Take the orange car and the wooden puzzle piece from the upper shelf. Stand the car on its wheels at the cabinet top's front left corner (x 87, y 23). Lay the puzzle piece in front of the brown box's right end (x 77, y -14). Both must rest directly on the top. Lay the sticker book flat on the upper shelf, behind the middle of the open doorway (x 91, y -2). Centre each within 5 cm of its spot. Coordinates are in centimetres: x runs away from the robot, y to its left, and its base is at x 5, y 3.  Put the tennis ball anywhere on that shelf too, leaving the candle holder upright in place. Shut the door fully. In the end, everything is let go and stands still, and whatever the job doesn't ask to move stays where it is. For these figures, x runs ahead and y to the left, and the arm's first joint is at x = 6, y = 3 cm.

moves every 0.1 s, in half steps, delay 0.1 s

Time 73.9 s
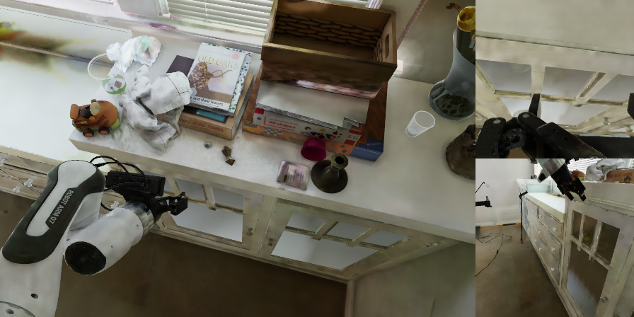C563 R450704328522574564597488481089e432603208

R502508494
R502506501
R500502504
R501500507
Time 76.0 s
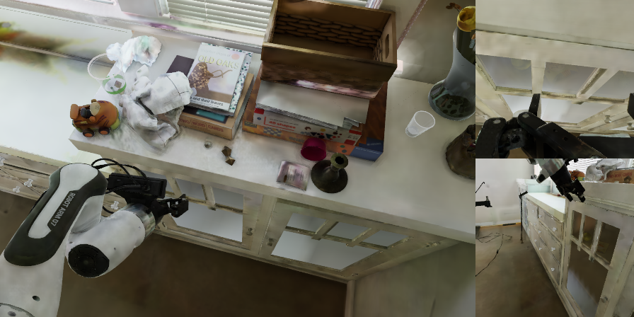C563 R450706327521574564598488482089e433603207

hold
hold
hold
hold
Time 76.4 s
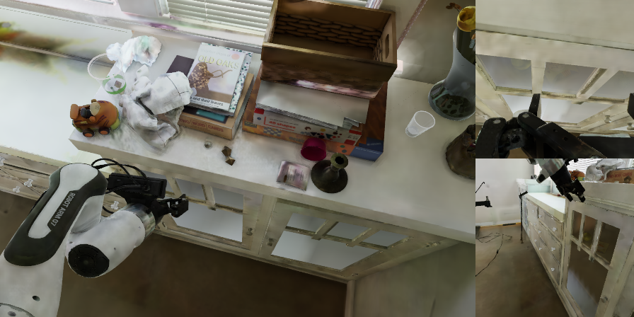C563 R450706327521574564598488482089e433603207

hold
hold
hold
hold
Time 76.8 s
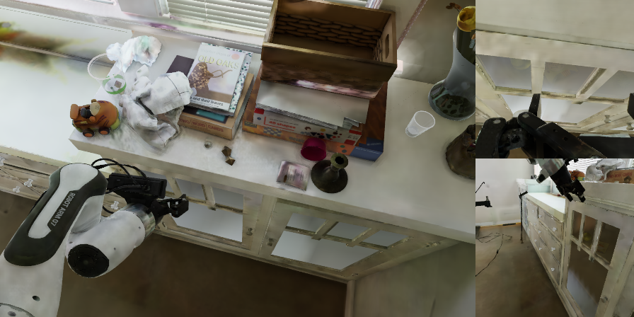C563 R450706327521574564598488482089e433603207

done
